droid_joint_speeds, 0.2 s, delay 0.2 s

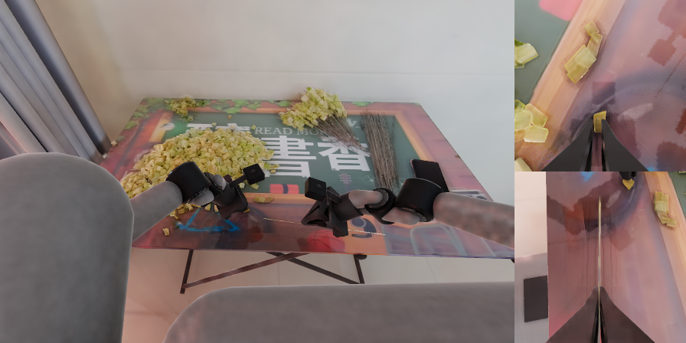R joints -17 65 -48 -123 17 18 -35, 401 -70 49, 12 70 -71, 99 -17 0, 1. L joints -13 47 -37 -121 3 50 -37, 468 88 20, 23 -44 -87, -91 -41 -3, 7. Torso joints 595. Base. Camera 61 60 586, 69 -2 -72, -2 -100 0

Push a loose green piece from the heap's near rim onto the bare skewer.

[0.00, 0.00, 0.00, 0.00, 0.00, 0.00, 0.00, 1.00, -0.01, -0.01, 0.00, 0.03, 0.06, 0.03, -0.03, 0.73, 0.000, 0.000, 0.000, 0.00]
